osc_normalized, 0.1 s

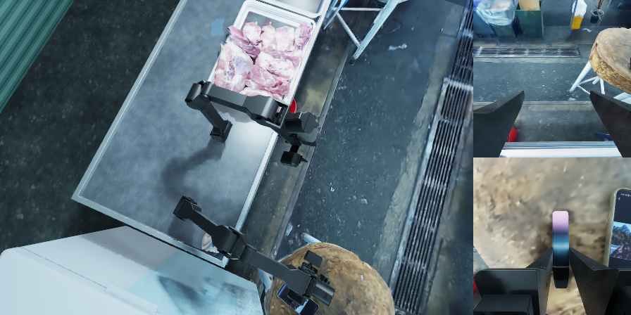R 569 -237 82, 42 -4 -91, -9 -100 1, 17. L 355 183 310, 75 0 -66, -1 -100 0, 86. Camera 197 -86 1082, -8 18 -98, 92 39 0

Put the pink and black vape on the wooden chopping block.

[0.001, 0.000, 0.008, -0.002, 0.004, 0.003, 1.00, 0.000, 0.000, 0.000, 0.000, 0.000, 0.000, -1.00]
